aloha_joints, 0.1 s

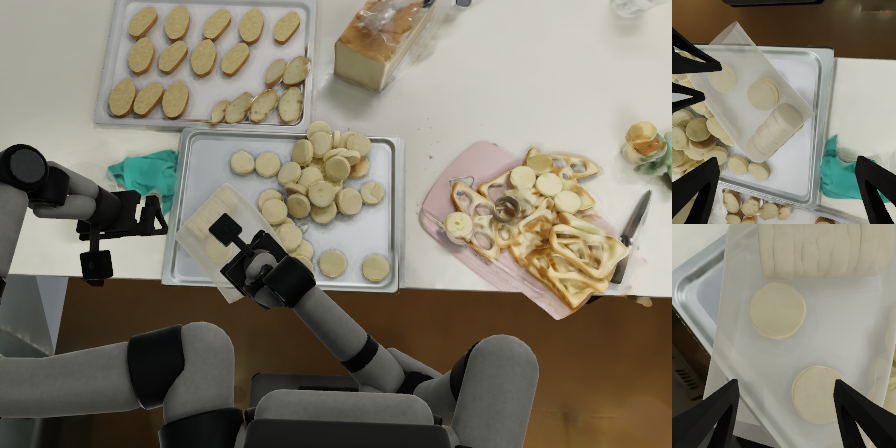R joints 12 -4 -58 -116 -15 81 -2, 332 182 79, 37 43 -82, 76 -65 0, 60. L joints 2 92 15 -111 -50 -84 -21, 342 342 202, -1 -32 -95, 2 95 -32, 89. Camera -2 17 1204, 34 -1 -94, 1 -100 1
[0.042, 1.601, 0.260, -1.941, -0.879, -1.468, -0.362, 0.99, 0.206, -0.069, -1.015, -2.029, -0.270, 1.418, -0.034, 0.66]

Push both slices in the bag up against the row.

[0.042, 1.601, 0.260, -1.941, -0.879, -1.468, -0.362, 0.99, 0.204, -0.068, -1.022, -2.035, -0.271, 1.425, -0.031, 0.68]
